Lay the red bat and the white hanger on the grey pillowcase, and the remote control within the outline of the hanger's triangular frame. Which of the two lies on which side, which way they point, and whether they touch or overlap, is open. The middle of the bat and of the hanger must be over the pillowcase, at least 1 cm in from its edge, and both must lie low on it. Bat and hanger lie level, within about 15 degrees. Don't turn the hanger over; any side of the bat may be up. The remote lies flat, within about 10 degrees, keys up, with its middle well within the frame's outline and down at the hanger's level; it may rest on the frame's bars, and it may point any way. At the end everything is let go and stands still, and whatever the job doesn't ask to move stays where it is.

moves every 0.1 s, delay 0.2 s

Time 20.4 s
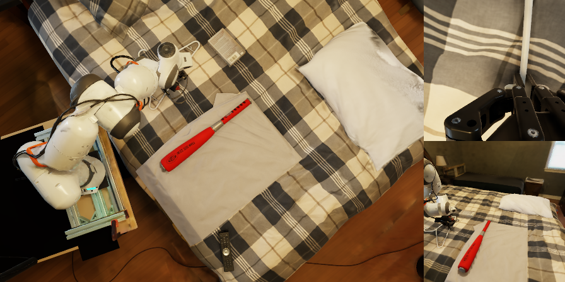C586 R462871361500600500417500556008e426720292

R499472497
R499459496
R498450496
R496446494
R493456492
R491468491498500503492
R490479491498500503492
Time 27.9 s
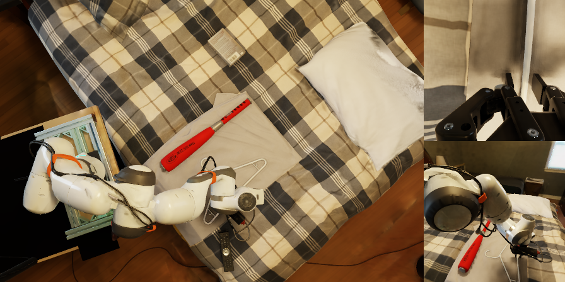C586 R538866215500600500429500571028e447727222

hold
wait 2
R498483500
R498467500
R495447487500497501506
R489431476500493502506
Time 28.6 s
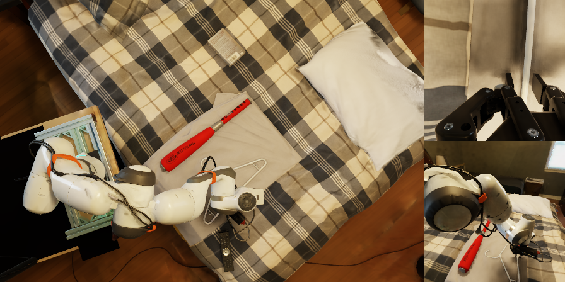C586 R539865214500600499429501571028e445725221

R478440455501481503517
R470456439501470503512
R466475429501462503521
R465488427502459503513
R468493431502457503521
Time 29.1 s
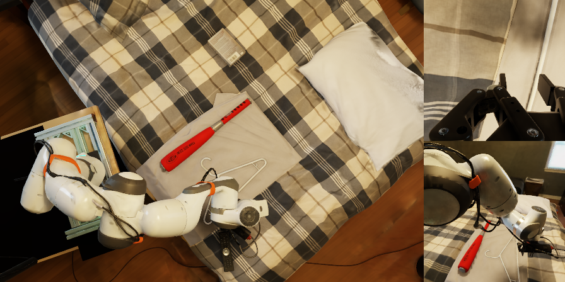C586 R538847196502600497416503555046e440716214

R472493434502456503514
R476492436502455503518
R479492436502455502510
R484493437502463502512
R487496439503470501500
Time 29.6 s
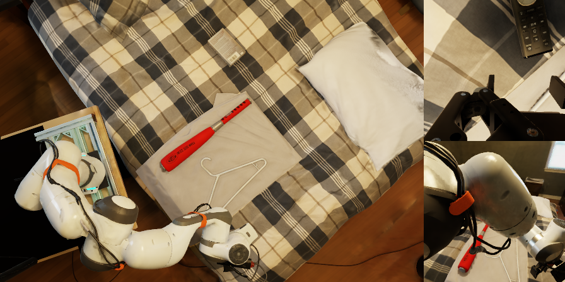C586 R528845169500600497401501512072e432715200

R491499449503480501500
R495501459503488501500
R500502477503492501500
R503502492503494501500
R505502502503495501500
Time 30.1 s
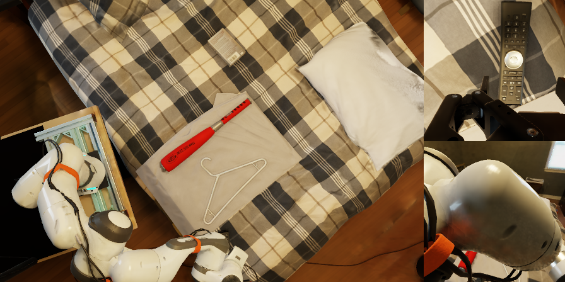C586 R521842145500600497401500484080e427717191

R505502506503496501500
R503502505503496501500
R502501504502497501500
R502501503502497501500
R501501502
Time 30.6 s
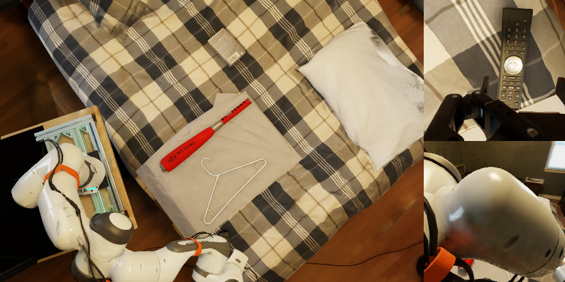C586 R522843145500600498402500481080e427719190

hold
hold
hold
hold
hold
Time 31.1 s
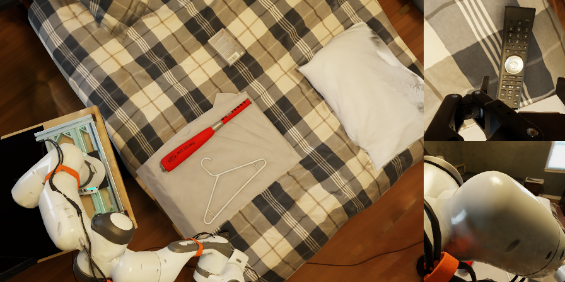C586 R523843145499600499402499479080e427720190

hold
hold
hold
R499512501500502500500
R499524502500504500500
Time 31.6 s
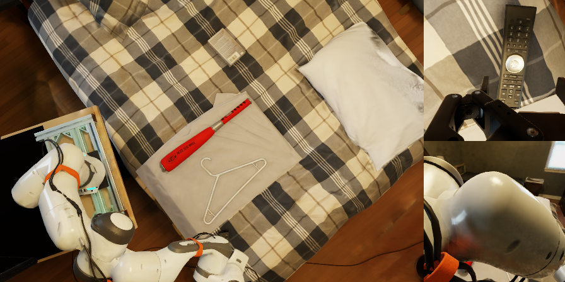C586 R523843146500600500402500480080e428721190

R499538502500505500500
R500547500499507499500
R503547497498506499500
R505544496497505499500
R507535495497504499500
R508527494496504498500
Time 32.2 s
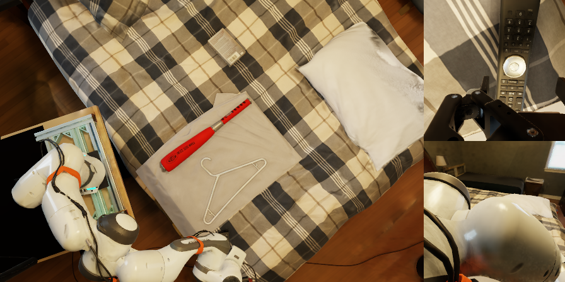C586 R520856148498600503402499482080e429727188

R507519494496504498500
R506513493496503498500
R505508494496503499500
R505505494496503499500
R505504494496503499500
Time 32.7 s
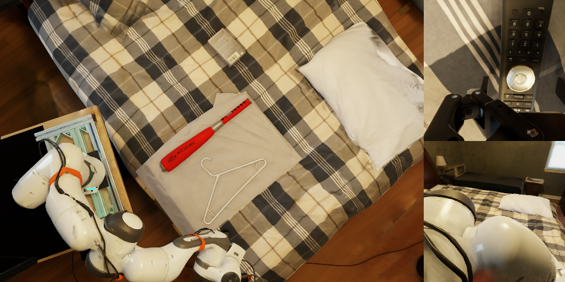C586 R521864148499600503401499484080e431734188

R504504495496503499500
R503504495496503499500
R503504495496503499500
R502504496497502500460
R501503498498501500460
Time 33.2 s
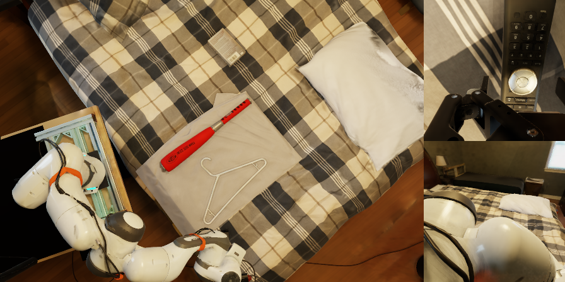C586 R522865147499600502401500485080e431735188

R501501498499500500460
R500500498499500500460
R499494498499500500460
R499488498500500500460
R499478499500499500460
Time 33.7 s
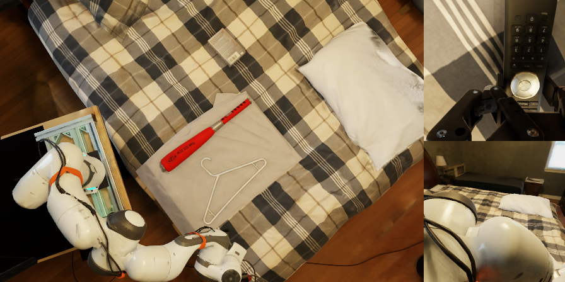C586 R522866147500600500401500486049e432735189

R498468500500499500460
R497461501
R495458503
R491466507
R487476510503499503490
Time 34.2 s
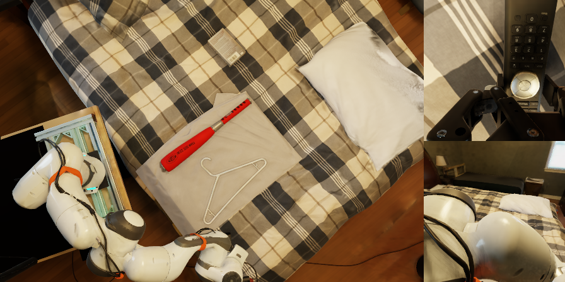C586 R525860144502600498401502486049e432733189

R486485512503500503490
R486490512503500503490
R486491512503500503490
R487490511503499503490
R488490509503499502490
